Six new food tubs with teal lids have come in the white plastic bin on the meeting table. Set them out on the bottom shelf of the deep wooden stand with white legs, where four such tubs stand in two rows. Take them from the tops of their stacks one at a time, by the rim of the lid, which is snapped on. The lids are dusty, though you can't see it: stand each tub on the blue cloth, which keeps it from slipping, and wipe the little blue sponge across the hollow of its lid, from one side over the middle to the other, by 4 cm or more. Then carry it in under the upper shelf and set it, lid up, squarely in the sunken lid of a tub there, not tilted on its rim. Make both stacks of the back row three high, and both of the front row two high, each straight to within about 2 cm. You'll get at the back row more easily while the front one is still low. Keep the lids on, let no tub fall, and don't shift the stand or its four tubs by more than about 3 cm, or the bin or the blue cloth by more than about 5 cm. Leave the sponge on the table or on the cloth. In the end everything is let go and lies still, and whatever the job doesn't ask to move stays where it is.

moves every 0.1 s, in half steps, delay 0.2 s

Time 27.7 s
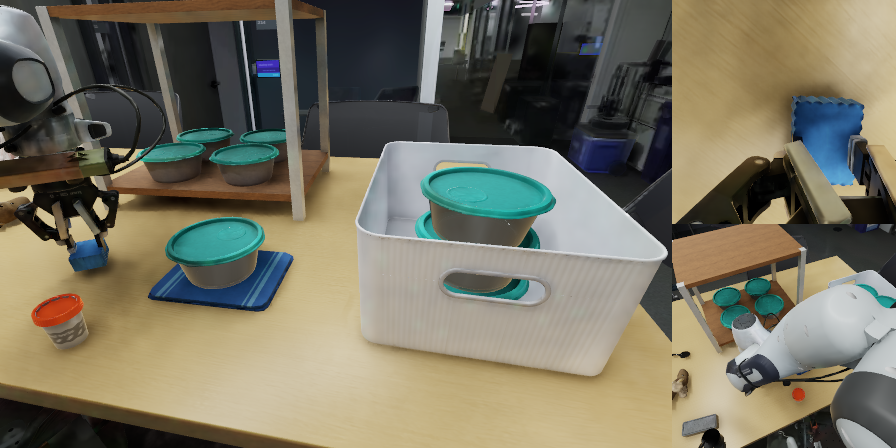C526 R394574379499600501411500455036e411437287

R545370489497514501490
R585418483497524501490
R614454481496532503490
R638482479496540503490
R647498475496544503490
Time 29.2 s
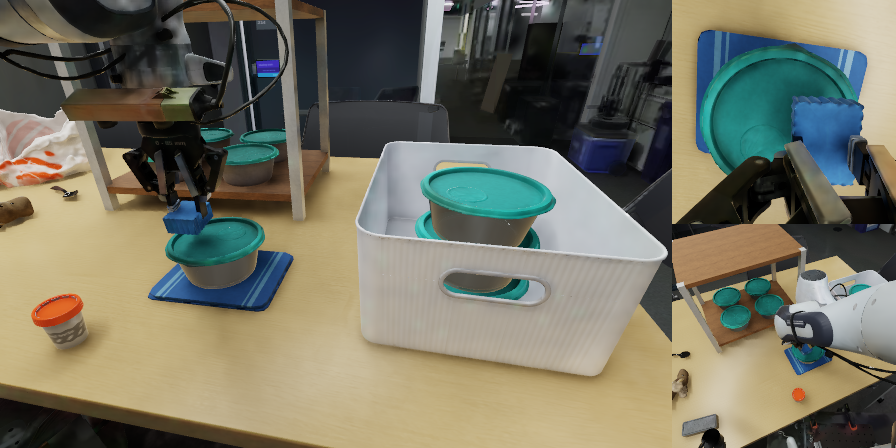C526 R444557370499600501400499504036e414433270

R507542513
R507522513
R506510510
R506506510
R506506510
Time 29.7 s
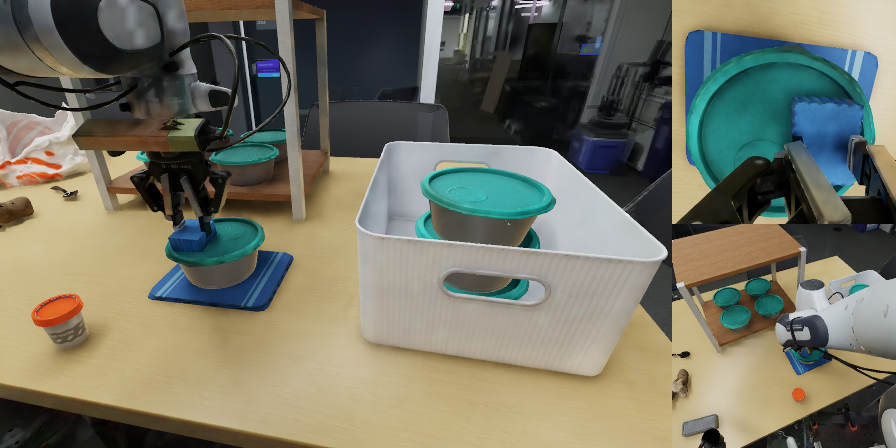C526 R445564370499600501400499505036e416433274

R506504510
R522504510
R536504509
R551504508
R562506507
R568508506
R570508507
R568510510
R567510512497494498490
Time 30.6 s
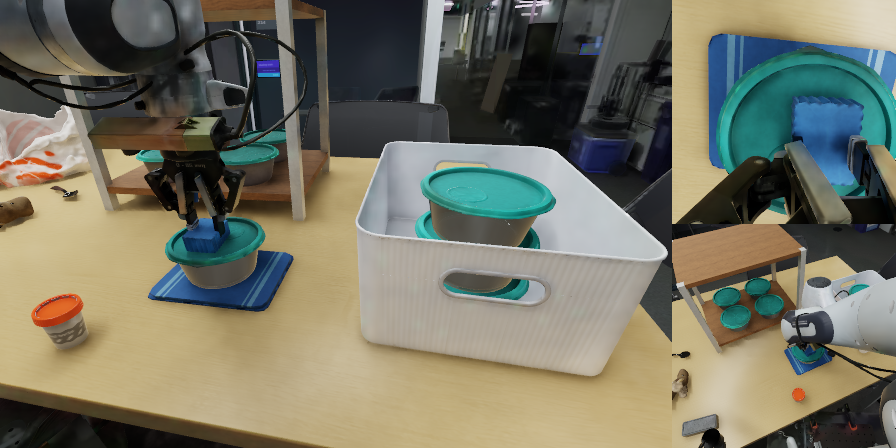C526 R451563369499600502400499508036e417433274

R552510513497494498490
R537510512497496498490
R525510512496496500490
R518510512497496498490
R518508512497496498490
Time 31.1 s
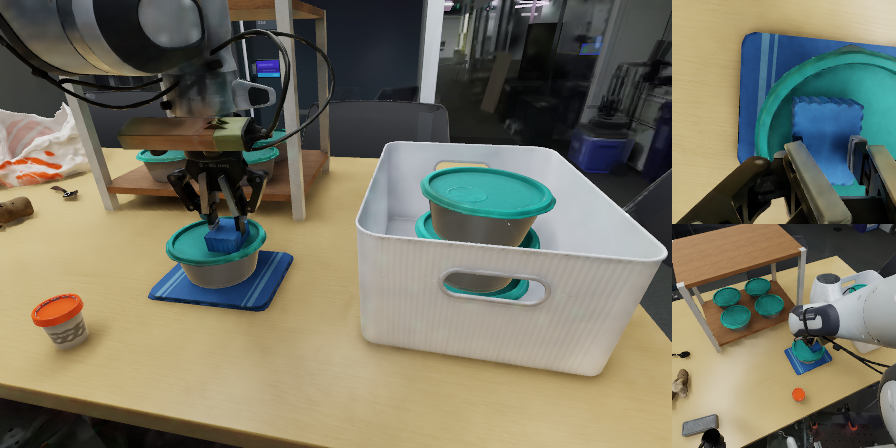C526 R458563369499600502400499508036e419434275

R516508512497496498490
R515508511
R510508506
R506506501
R503506499
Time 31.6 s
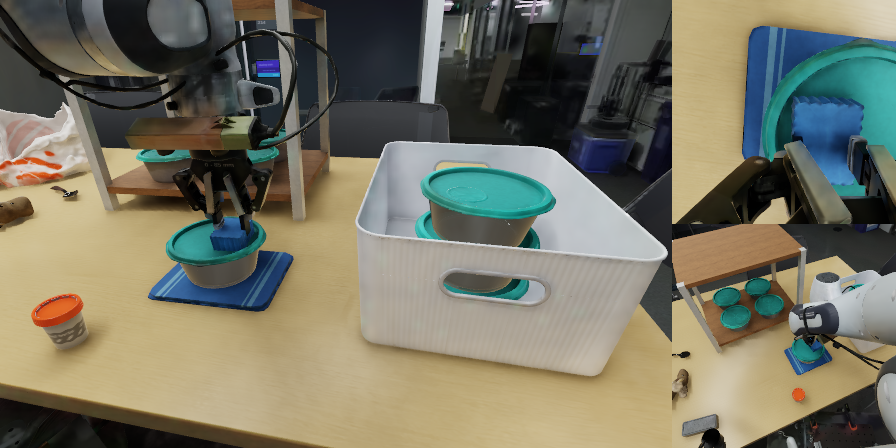C526 R460563370500600502400500506036e420434277

R501506498
R501504498
R501504498
R502504497
R490474494
R479442493
R445430497497502501490
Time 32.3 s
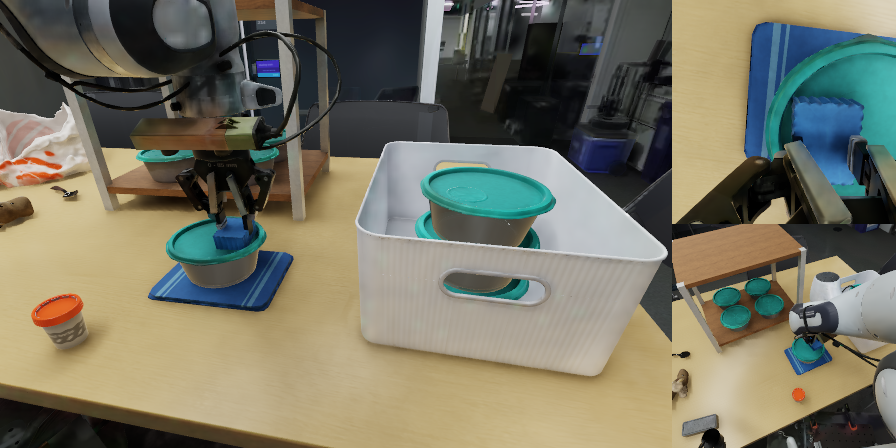C526 R460564371500600502400500506036e420434277

R409424502498504499490
R365438512500510500490
R335456516500514500490
R322476515500516500490
R318490510501518503490
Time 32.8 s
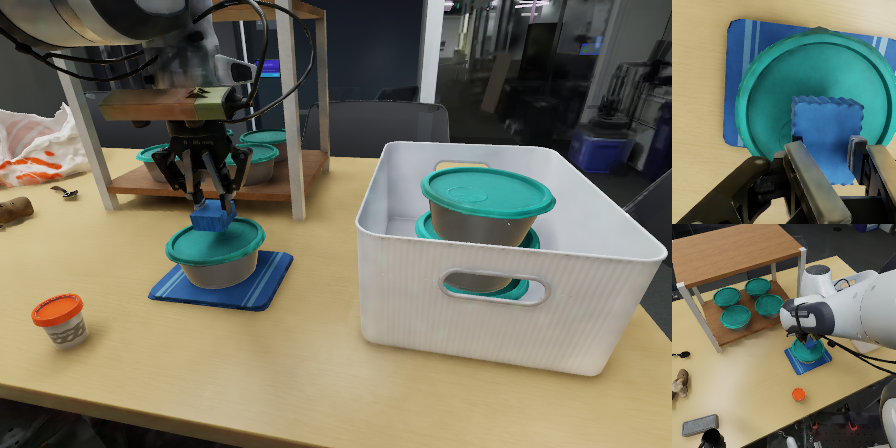C526 R450556373500600500400500506036e417433274

R322502506501518503490
R328508505501520503490
R344522504501518503490
R358538508503518504490
R390562507503516504490
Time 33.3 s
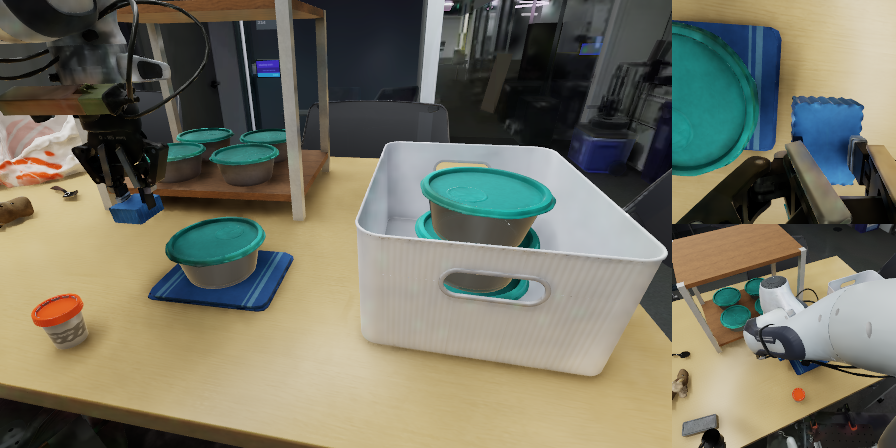C526 R418556378501600500401501512036e412433274

R417580504501514503490
R452598500501510503490
R473610499502508501490
R485596498503508499490
R488578498501506498490
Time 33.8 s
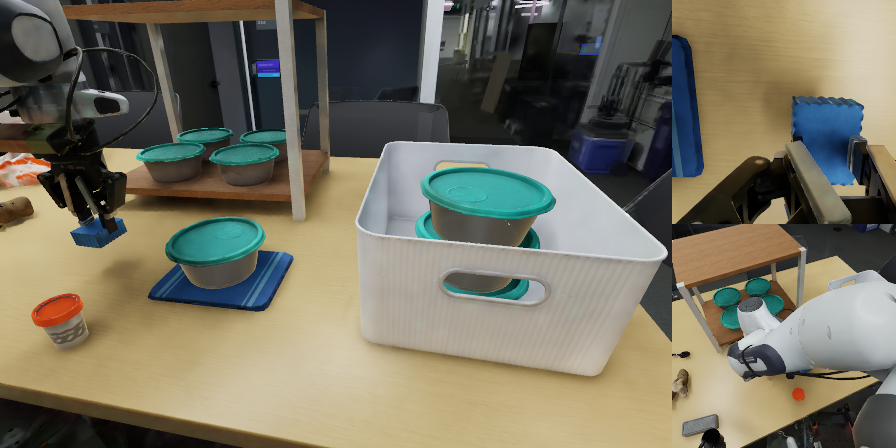C526 R401568379500600500401500517036e412435282

R492542498501506498490
R496516500503506499490
R496498500503506499490
R496494500503506499490
R497494498503506499534
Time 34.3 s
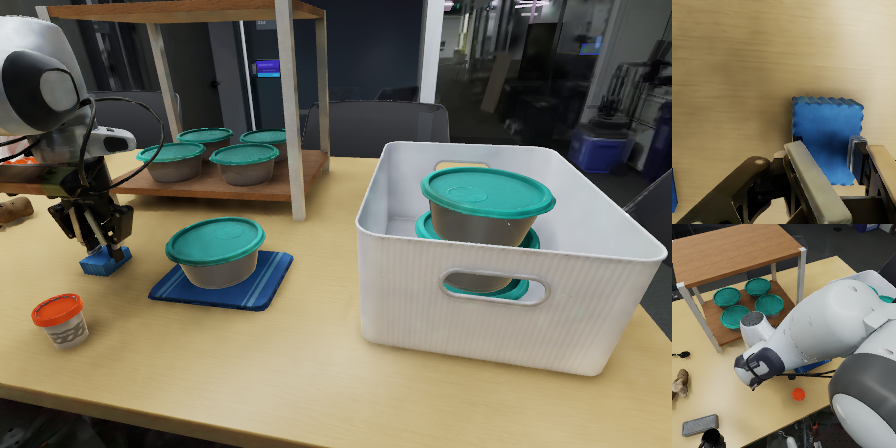C526 R400580379499600499401500517036e414438291

R497494498503506499534
R495494497503506499534
R495494497503506499527
R495494497503506499518
R495494497503506499509
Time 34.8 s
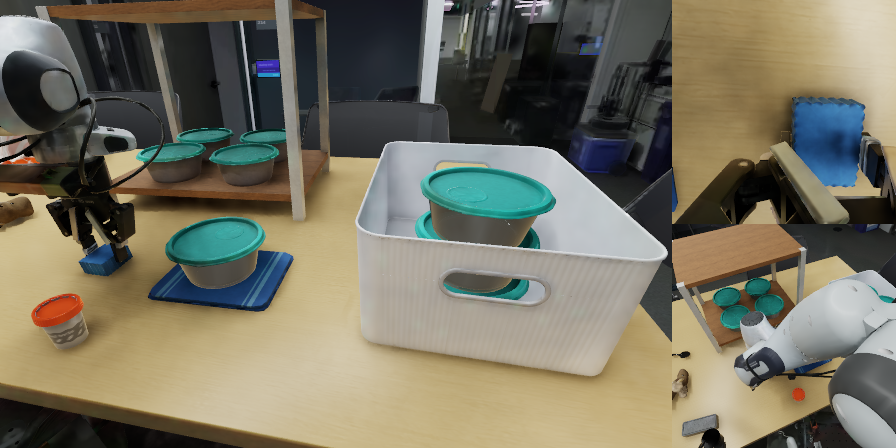C526 R400580379499600499401500517056e414438291

R496496495
R497496494
R497496494
R498494495
R500494496
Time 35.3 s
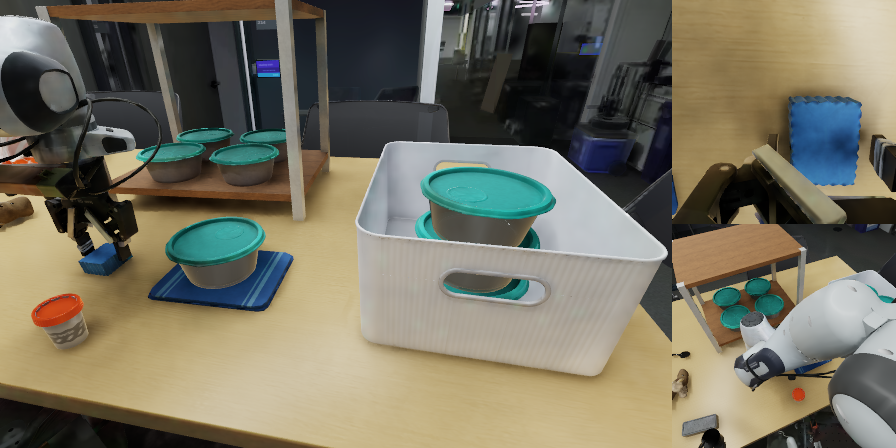C526 R400580380499600500402499520070e414438291

R501494498
hold
hold
R507458495499496493464
R514414492501492487464
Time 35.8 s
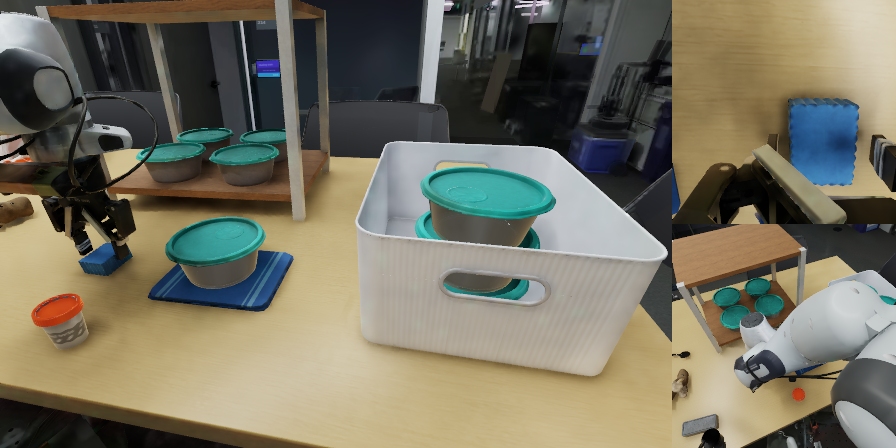C526 R400579379500600501402500520070e414437289

R533396477502480464467
R549392466503470445477
R559404455505466429486
R564418447506464423495
R569440442507462422500
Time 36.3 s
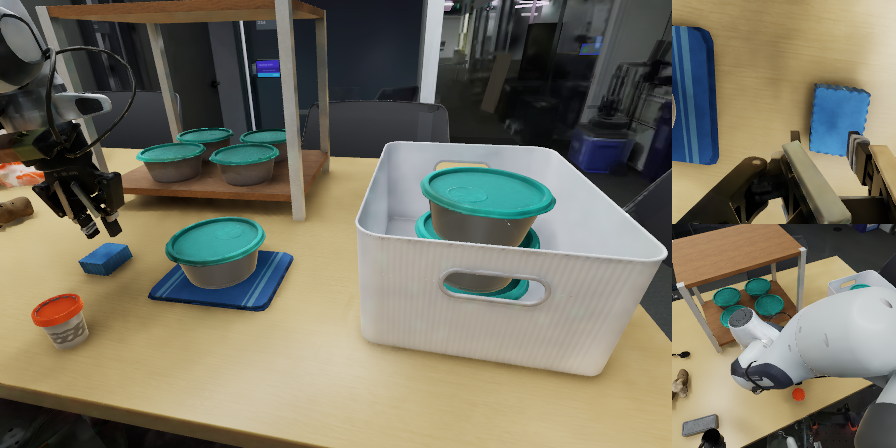C526 R405566378518598504402517509037e410434279

R573456440507462422500
R575482436507462422500
R573500435508462420500
R573516440508464424500
R571524446507466430500
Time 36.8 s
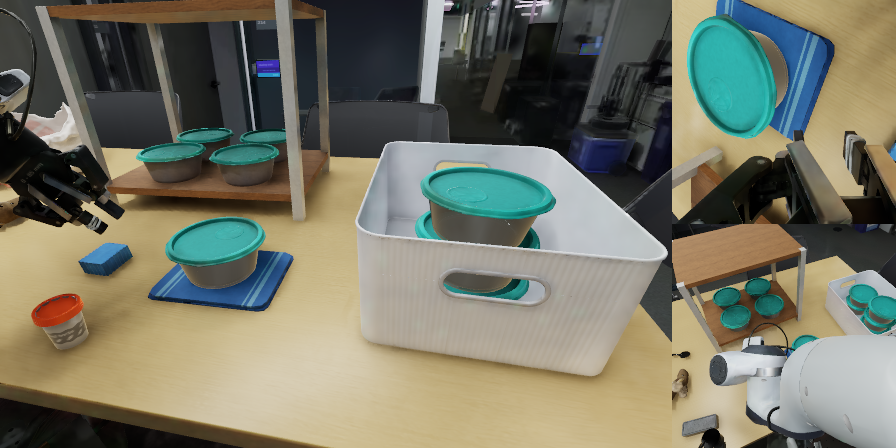C526 R417557368561576520424564489034e404433266

R571526476503476454500
R567528503500486475500
R556528522497496489500
R548528529
R530524524
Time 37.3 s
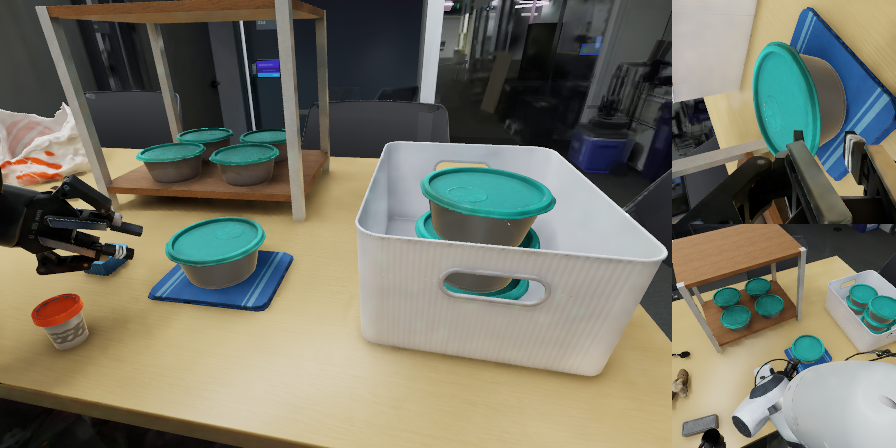C526 R430561360579549537454587481034e402433267

R513518521
R505512519
R502508517
R503506515
R503506515
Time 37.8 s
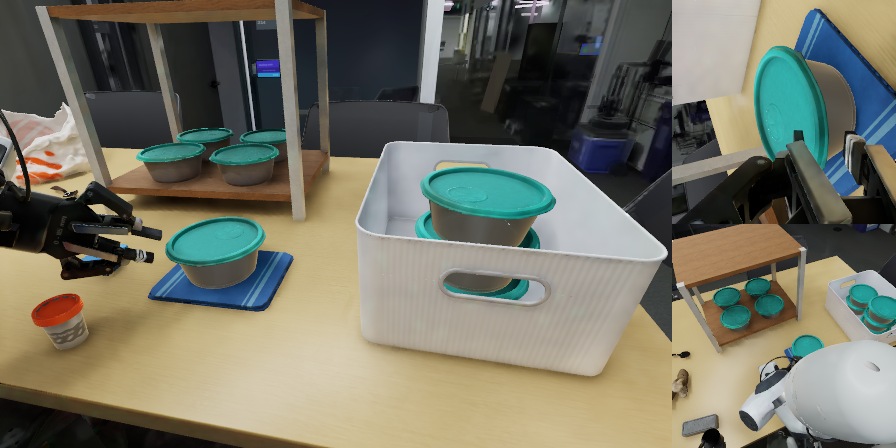C526 R435563361579549537455587481034e404433272

R504508514
R504508509
R502506505
hold
hold
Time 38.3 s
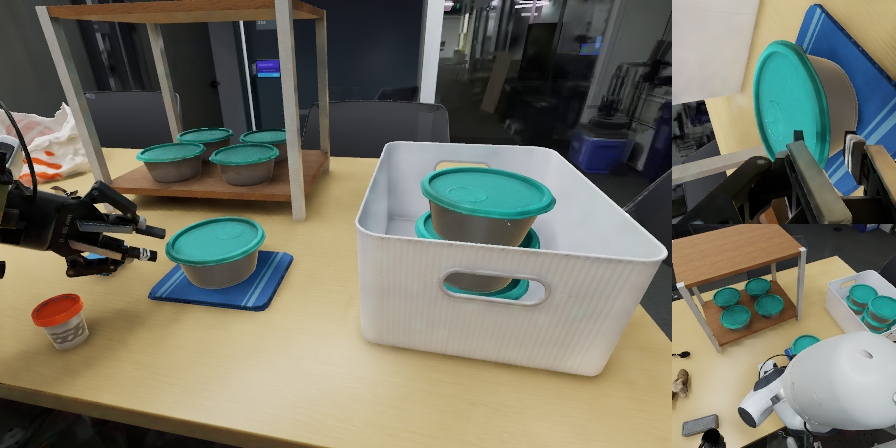C526 R435564363580549536455587481034e405433274

hold
R501496498
R501496498
R501496498
R501496498
R501496498
R501496498
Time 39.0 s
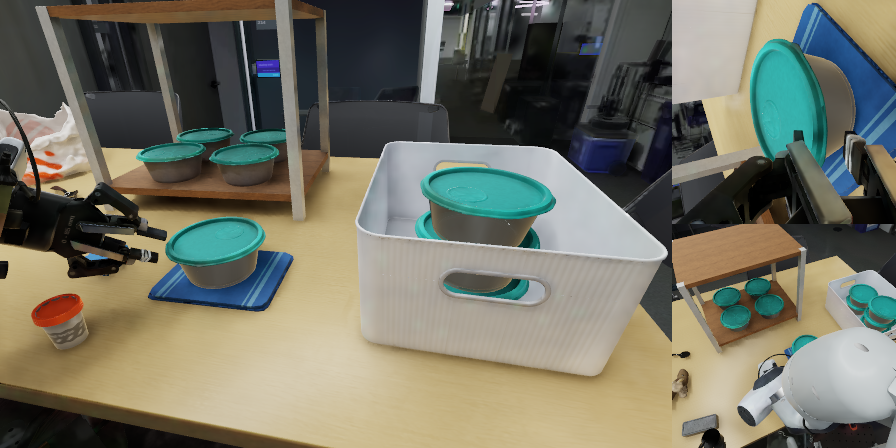C526 R435564363579549535455587480034e406434276

R501496498
R501496498
R501496498
R499498497
hold
R500500496
R500500496
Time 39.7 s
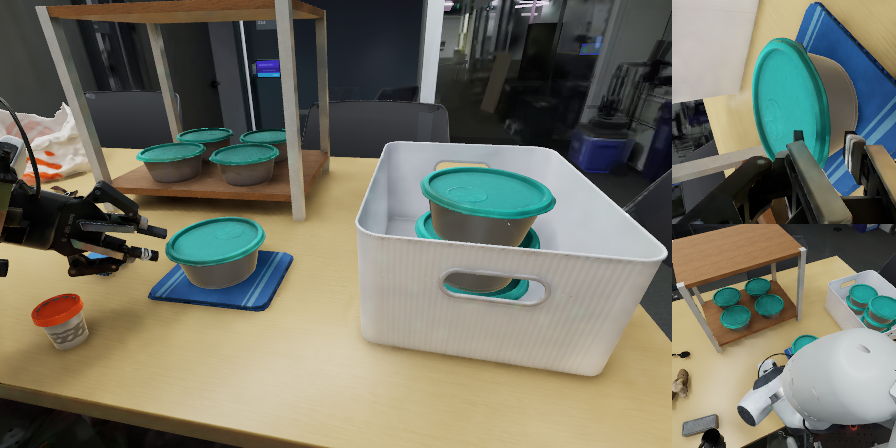C526 R435564363580549536455587480034e406434275

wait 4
R496502500
R506506506
R517512510
R521514512
R522518510
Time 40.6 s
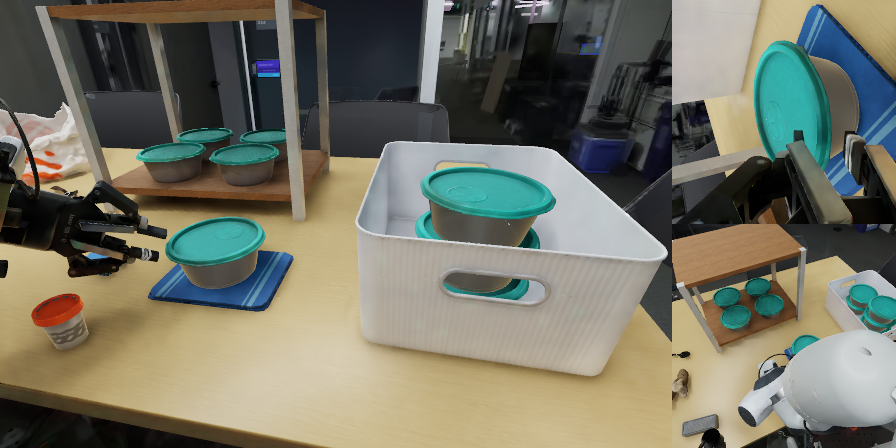C526 R436563363580549536456587480034e405434275

R516520509
R508520507
R503518506501500503494
R503516506503500504494
R503516506
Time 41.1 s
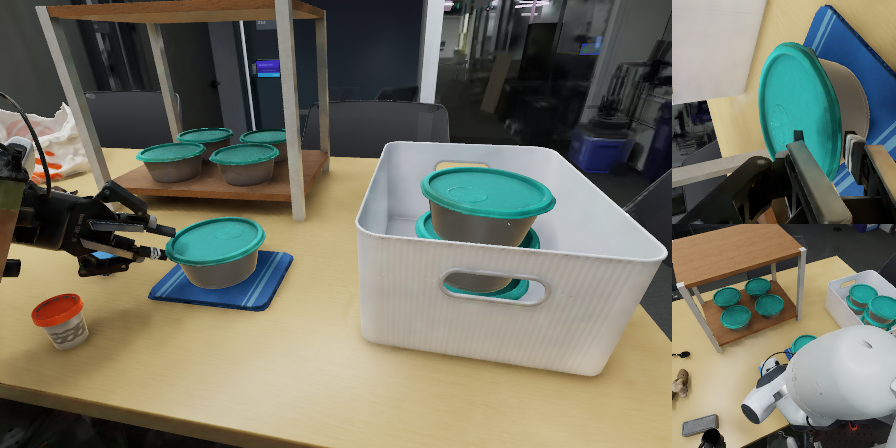C526 R438564364580548536457588479033e406434276

R503516504
R503516504
R500512504
R499506506
R497502505
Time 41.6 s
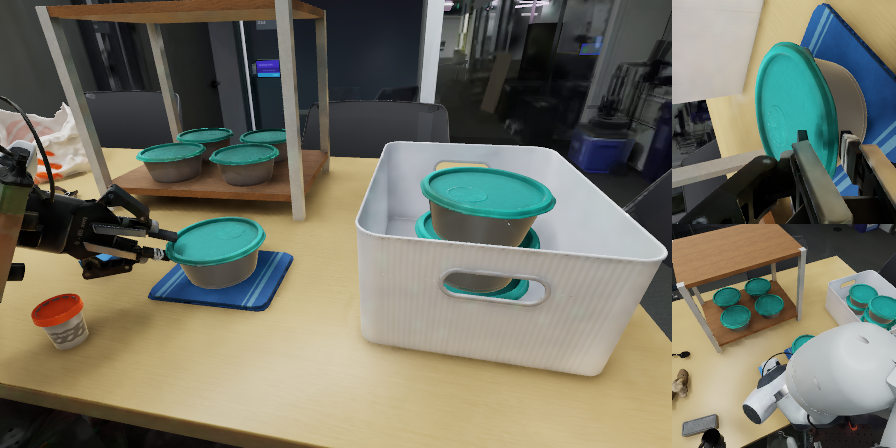C526 R439565364580548537457588480028e407434277

R497500505
R498498503
R499498502500500500472
R500498500500500500472
R501498498500500500475
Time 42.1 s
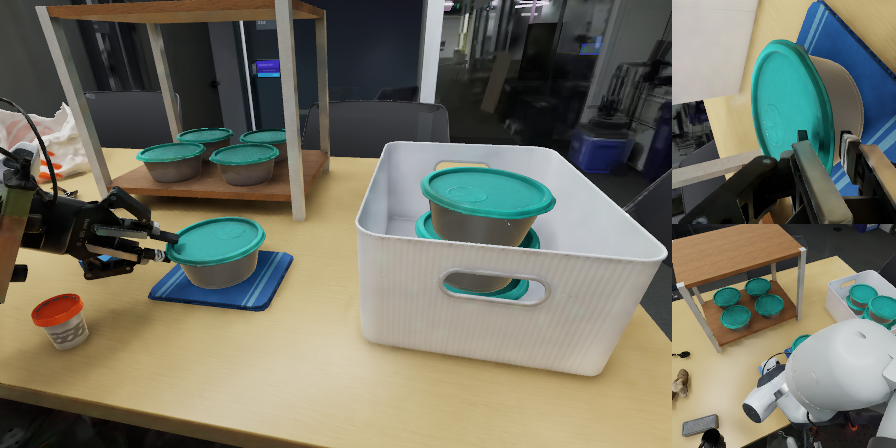C526 R439566364579549537455587481027e407434278

R501500498498500499484
R501498498498500499488
R501498498498500499488
R501498498498500499488
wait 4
R497464501
R494428503
R477390533501486498490
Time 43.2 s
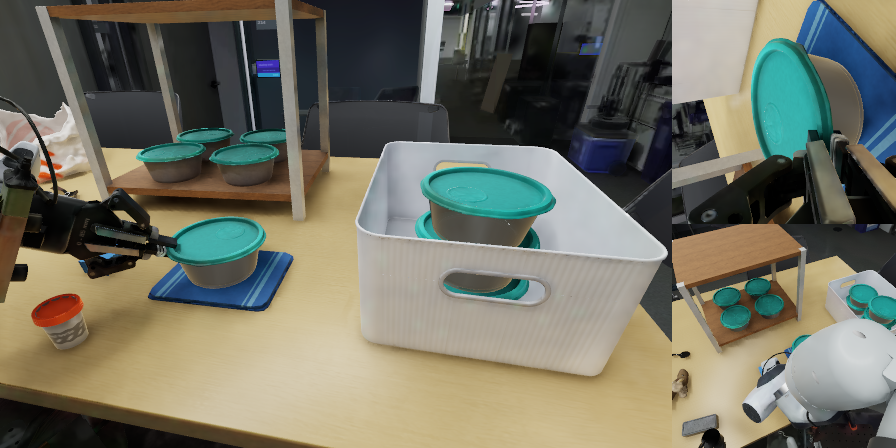C526 R439566365579549536455587480013e407434277

R460362560505470498490
R445356582507454495490
R436362590508444493490
R416384581508438493490
R402406569507436492490
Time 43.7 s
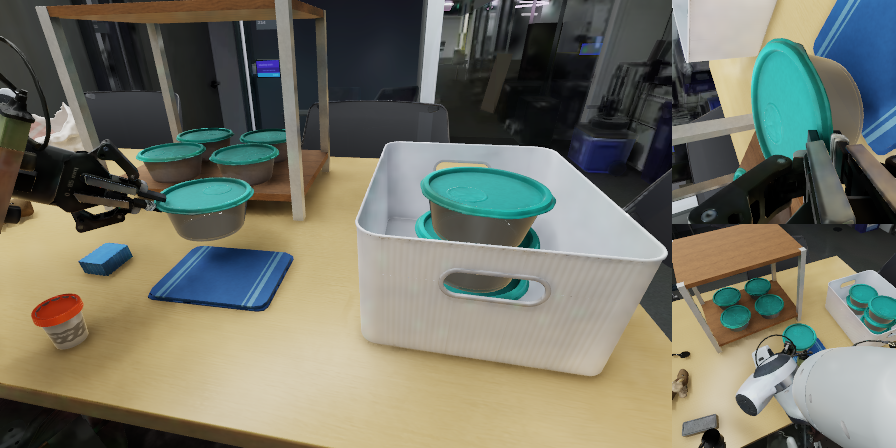C526 R433549375572549548458587474013e402433263

R378434546507436492490
R359452531507438492490
R363466531507444492490
R372472536507450495490
R414482530507466499490
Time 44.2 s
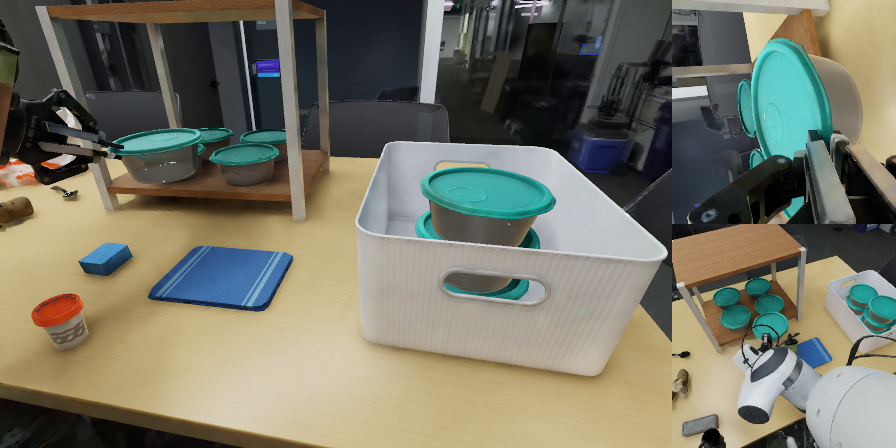C526 R412534387548545575475589462013e399434251

R447490521505482503490
R473500512503492504490
R479502509502496505490
R482502508502496505490
R483502506503496504490
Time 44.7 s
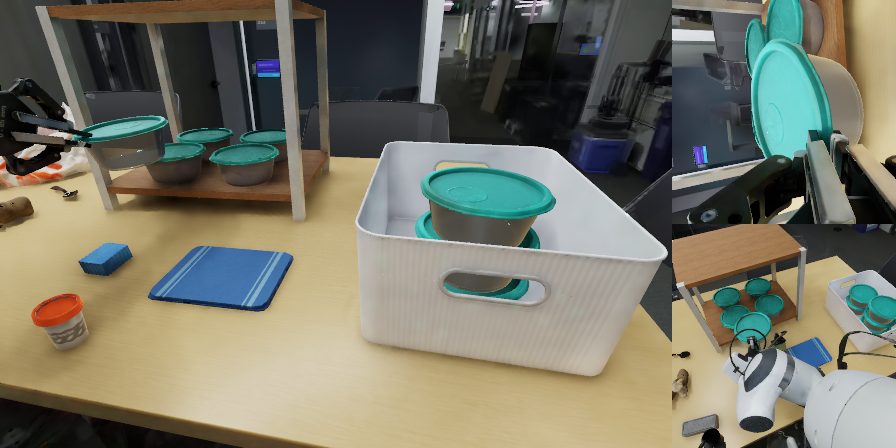C526 R401531391536542583485591460013e400434250

R485502506
R491502504
R495500502
hold
hold
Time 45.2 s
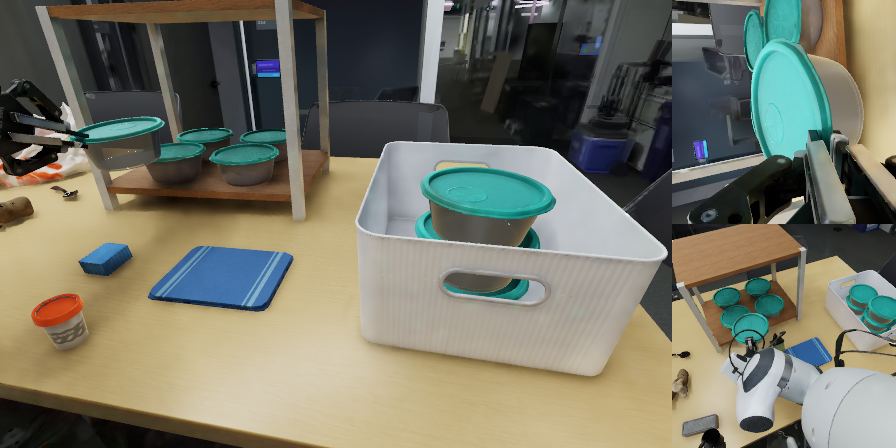C526 R399532391534543584484590461013e400434251

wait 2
R488498530502494501490
R476496560503486499490
R483500600500486500490
R498508627497490501490
R514516647497494501490
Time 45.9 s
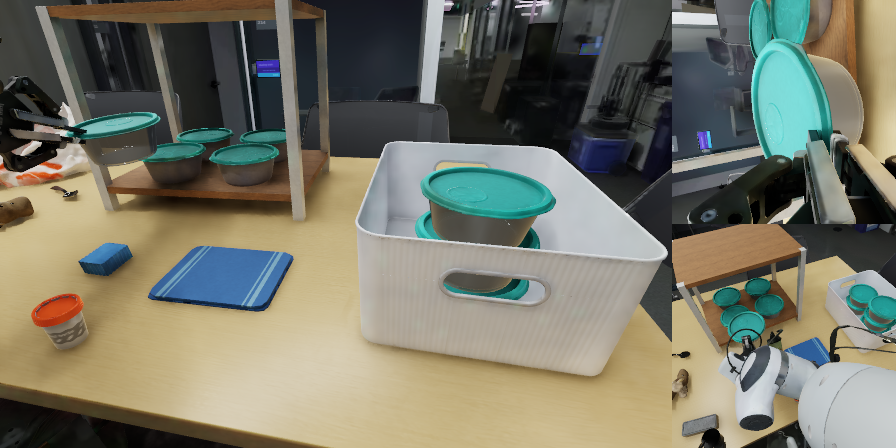C526 R396530395530541586486591462013e401433255

R524522658496494503490
R527526662495494502490
R528526662496494500490
R528524662494494499490
R527522662495492497490
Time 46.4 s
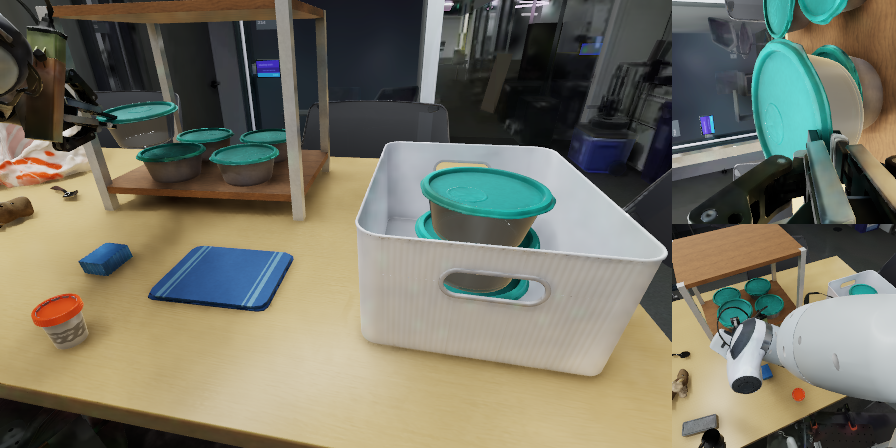C526 R397529419525540588487592462013e408434277

R525522661495492497490
R523522660495490497490
R521522654495490497490
R521522647495490497490
R516524631495490497490
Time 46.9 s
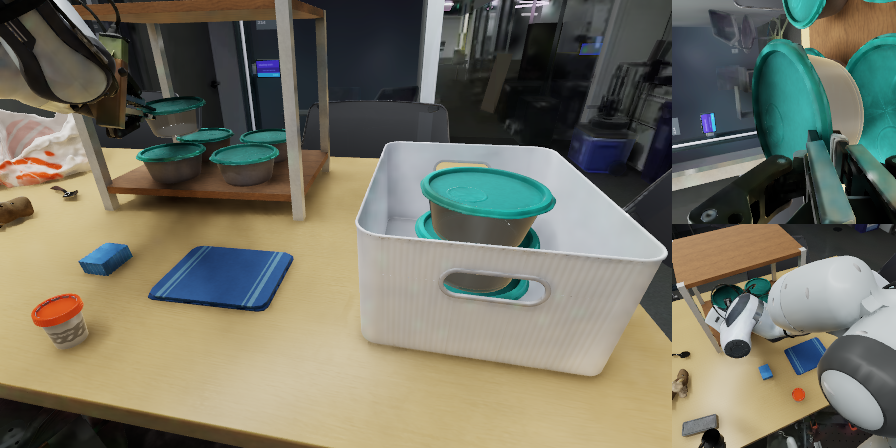C526 R402531447523540589488592462013e417442300

R513526615495490497490
R511528595495492497490
R509528583495494497490
R504522558494496499490
R498516536494496499490
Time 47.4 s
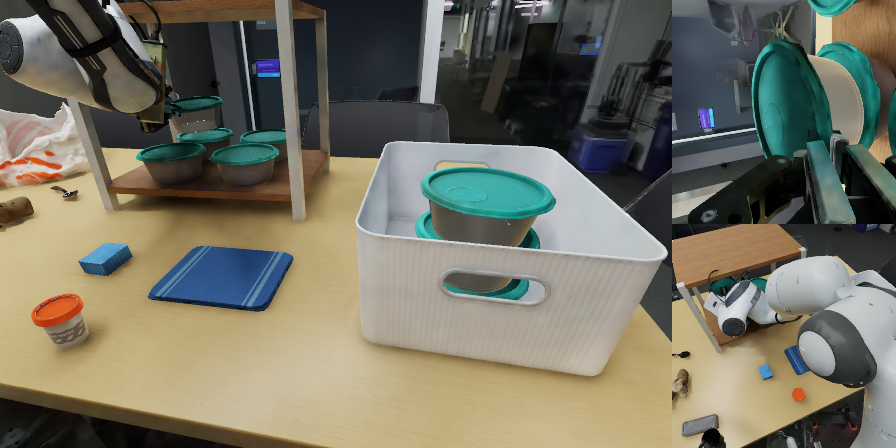C526 R406534467520540590489592462013e423454315

R495510520494496499490
R494504510495498497490
R496502507495498497490
R496502503495498497490
R498504503
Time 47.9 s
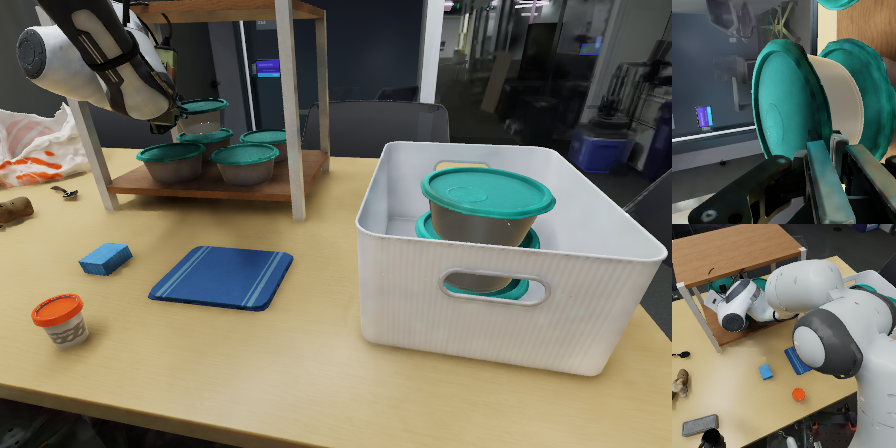C526 R406536473519540590489592461013e424459320

R501504503
R502504501
hold
hold
hold
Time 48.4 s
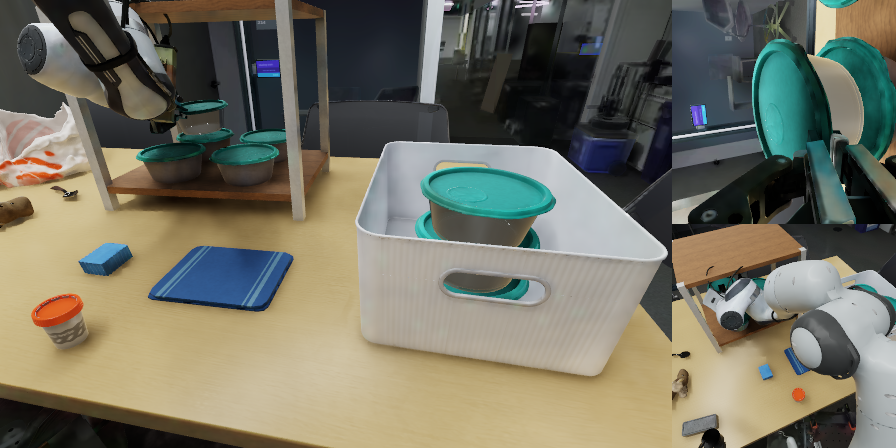C526 R406536473519542589491591459013e424459321

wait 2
R501504498
R503510499
R504514497
R504518497
R503514499
R503506499
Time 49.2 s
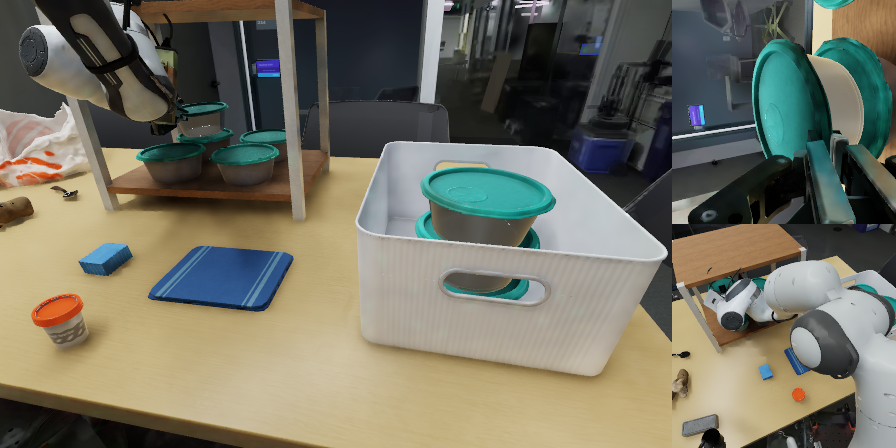C526 R406538473519543589491591459013e424460321

hold
R503498499
R503498499
R503498499
R503498499
hold
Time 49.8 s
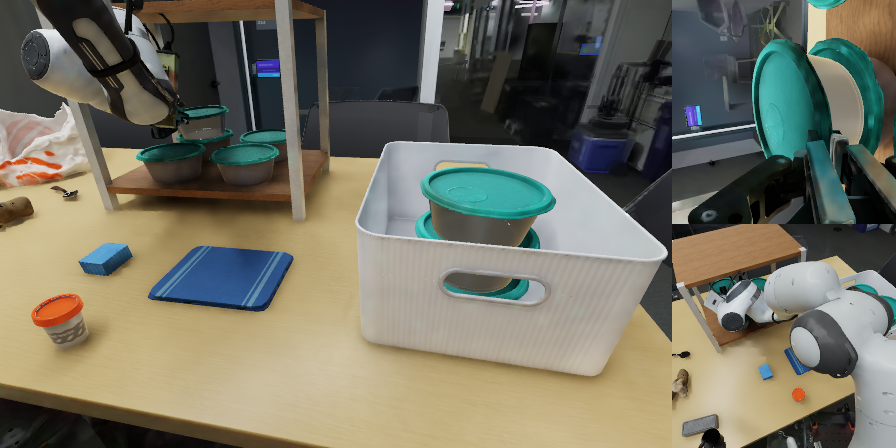C526 R406539473519543588491590458013e424460322

hold
hold
hold
hold
hold
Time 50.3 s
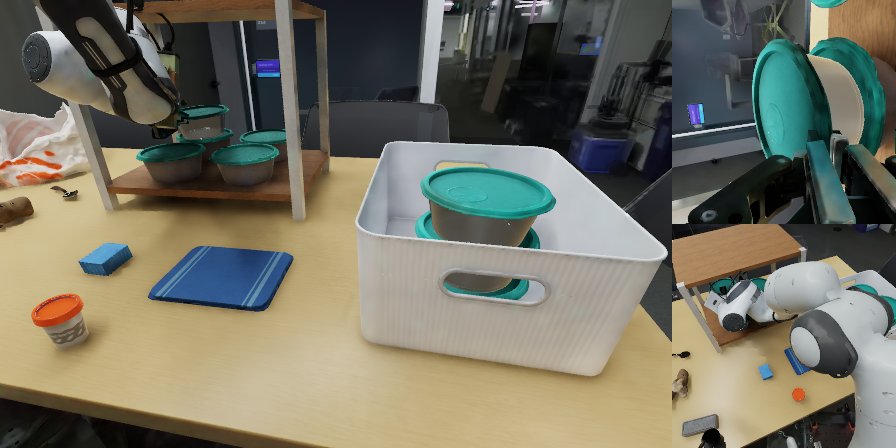C526 R406539473518542589491591459013e424460322

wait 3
R501502503
R502504508
R502506508
R502508508
R501506507
R501502507
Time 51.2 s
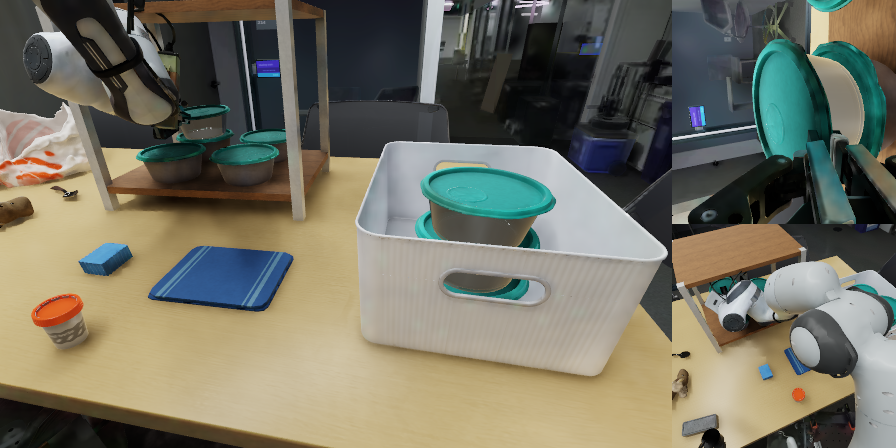C526 R407539473519542589491591459013e424460322

R501502507500500500522
R501502507500500500522
R501502507500500500522
R498502508500500500513
R499502506
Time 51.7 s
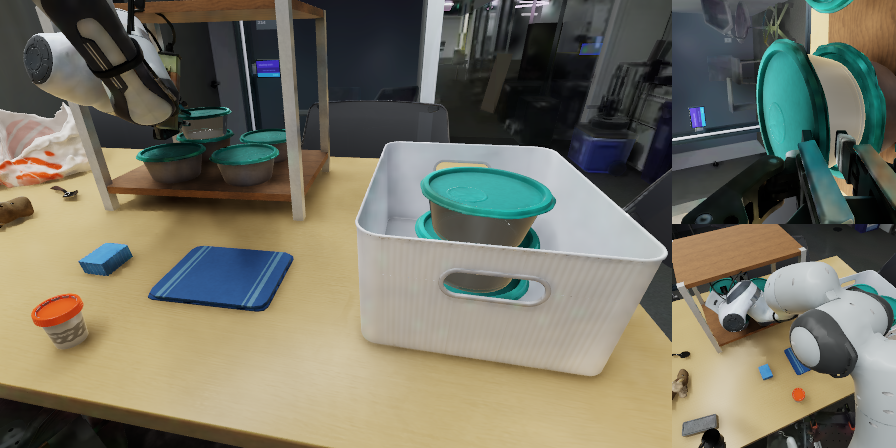C526 R407539473519542589491591459026e424460322

R497502505
R498500503
hold
hold
hold
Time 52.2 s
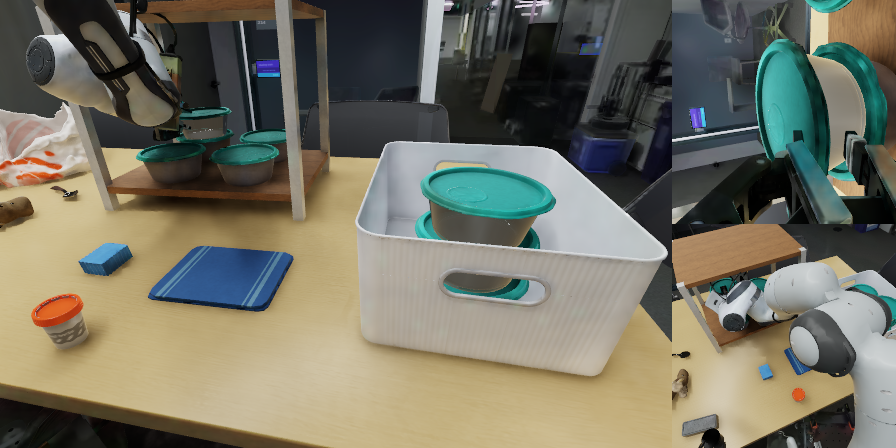C526 R407540474519542589490591460035e424461322

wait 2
R493496468
R489490439
R480486388497506501500
R479480344496514503500
R485474310495522502500
R494472290494528503500
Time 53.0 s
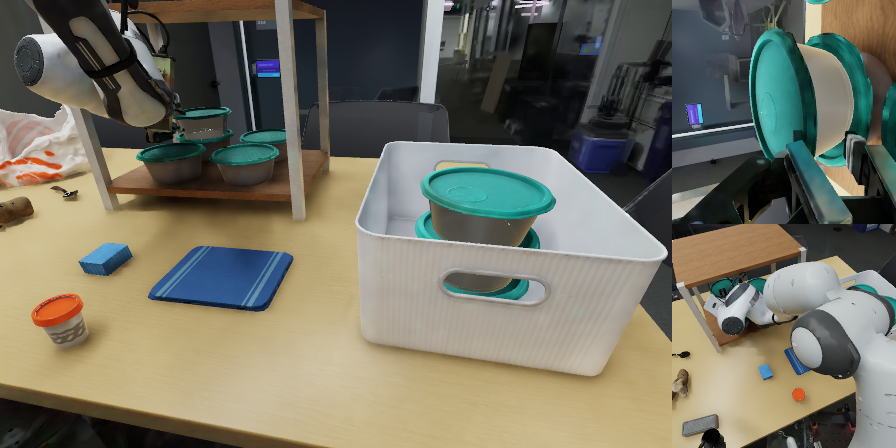C526 R403540469519543589490590458035e423458319

R521470290493536508495
R547468297495542513495
R586464317495550520500
R616460333496558528500
R650458355495564534500
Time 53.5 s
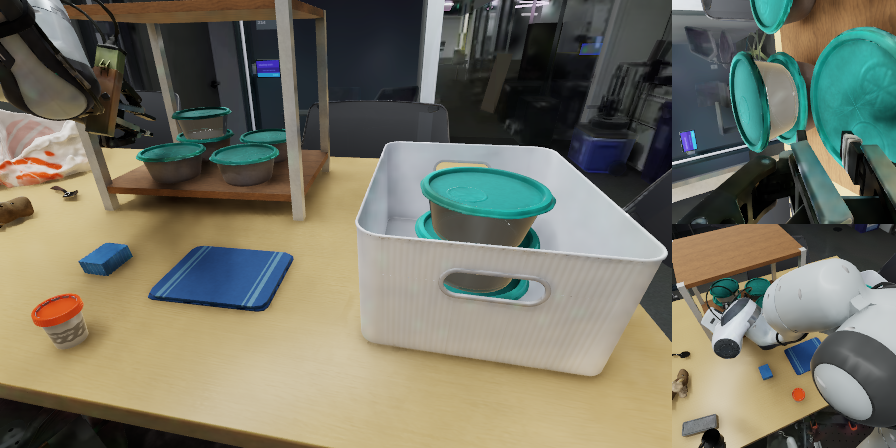C526 R400537441529548583480588456030e416442300

R668456367496568539500
R674458377494568543500
R670460384495566545500
R665462389497566546500
R660466390497566546500
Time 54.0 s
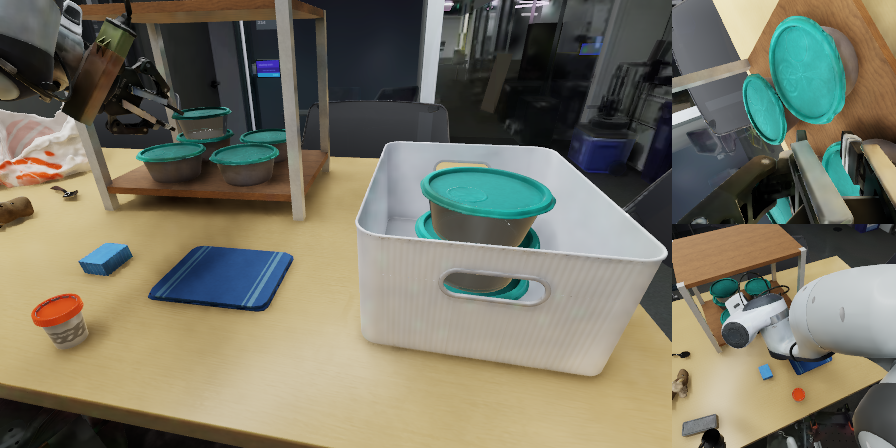C526 R427530420548560564445577469030e413434280

R656472393497564546500
R655478394497564546500
R655484394495566545500
R654488396495566545500
R651490401495566545500
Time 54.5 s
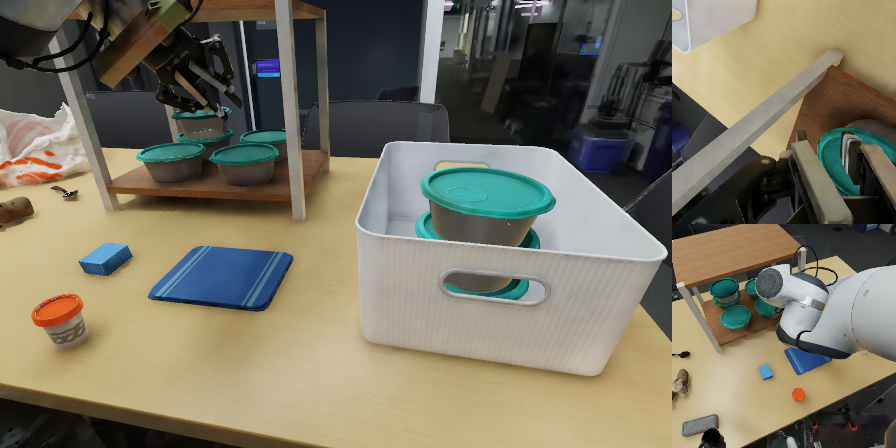C526 R459524404550576541417556497030e413433270

R653490407495566545500
R655492412495566545500
R655498419494566547500
R654502426494568547500
R655504431494568547500
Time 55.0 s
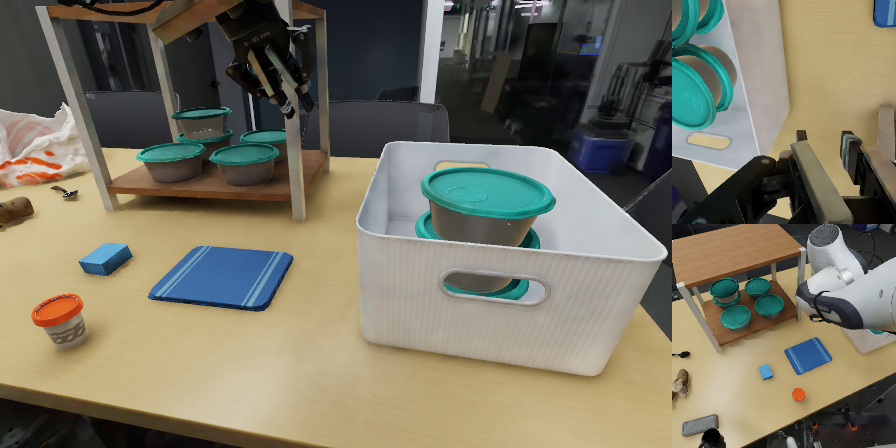C526 R490522386539590519411531534030e417433269

R658504435496566548500
R659504438495566550500
R651514443495562545500
R642524451496558544500
R594544475497540530500
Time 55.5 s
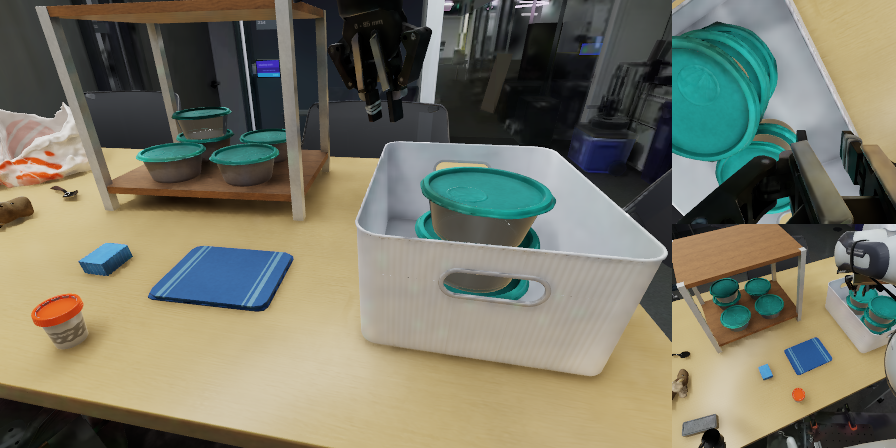C526 R519522370516599504428509569030e429436279

R553556495499522518500
R517556507499510511500
R500548509501506507500
R499524506503506504500
R500506504503506502500
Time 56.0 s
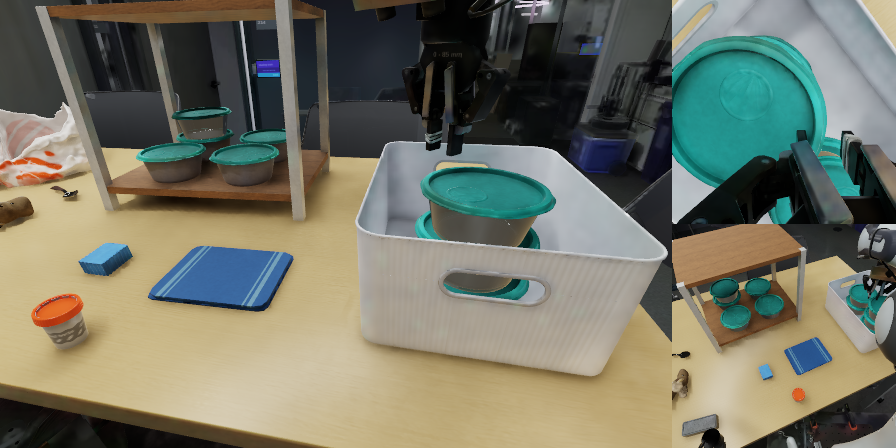C526 R534532364501600499441502581030e442443289

R501496503506506501500
R501494503506506501500
R502494501506506501500
R500494500504506500500
R502494497503506502500
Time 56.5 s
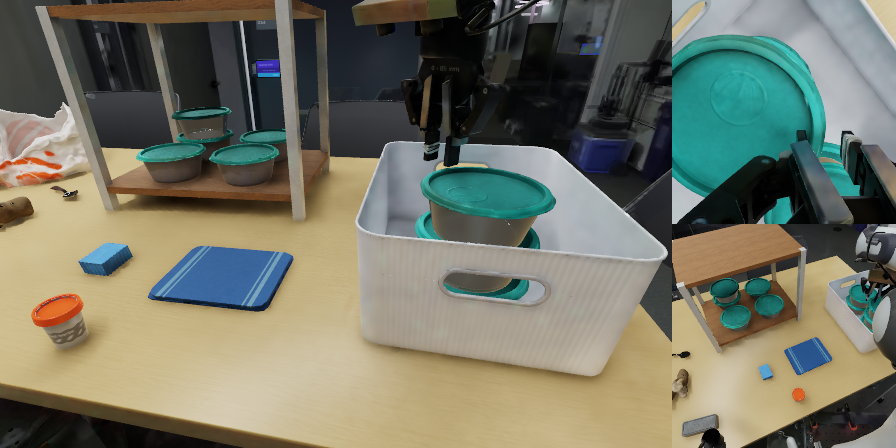C526 R534535365501600499441502581030e443444291

R500494496
R500496496
R497496496
R497496498
R497498498
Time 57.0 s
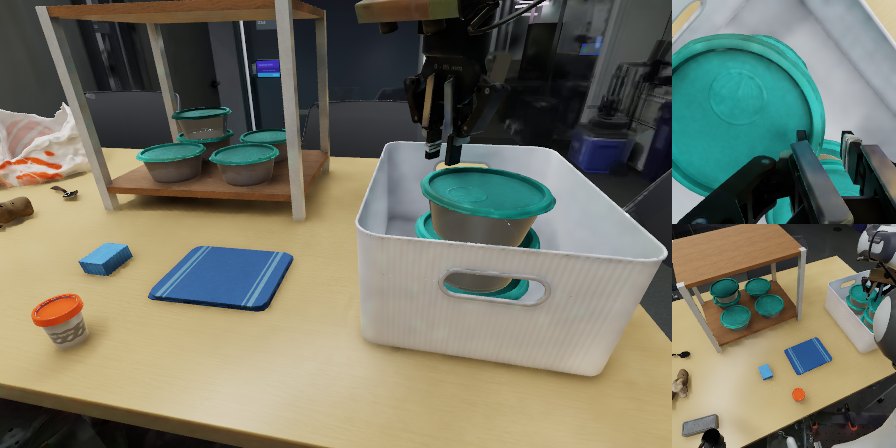C526 R534534365500600501443499582030e443444290

R497500498
R497502498
R497502498
R497502498
R497502498
R497502498
R497502498
R497502498
R497502498
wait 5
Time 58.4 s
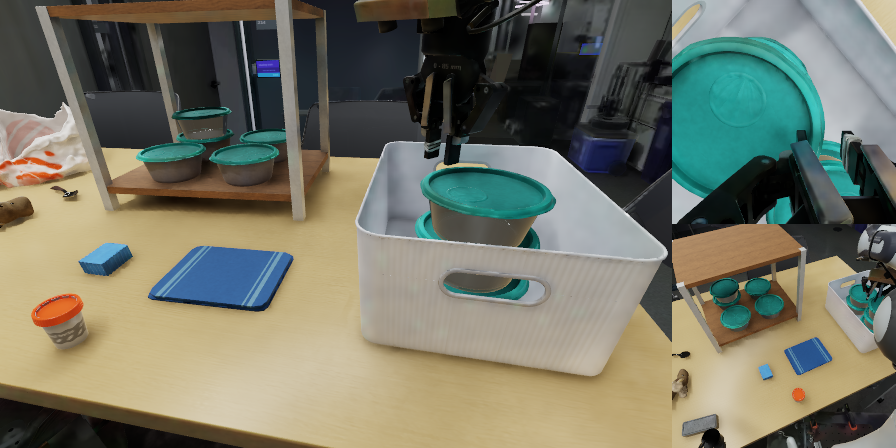C526 R534534365499600500444499583030e443444290

R501510498
R502520497
R502528497
R505532498
R510526503
R512522507
R514514508
R514512508
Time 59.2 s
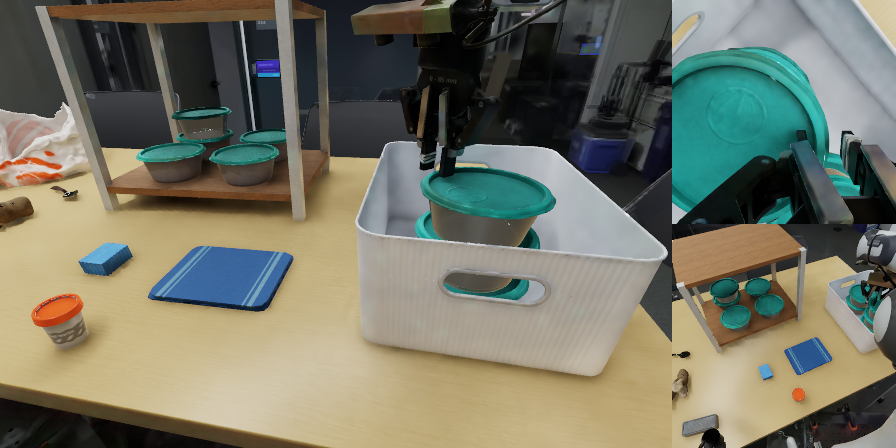C526 R532538363498600499444500583030e443444290

R516510509503500495494
R516508509503500495494
R514508508
R514508508
R512506507
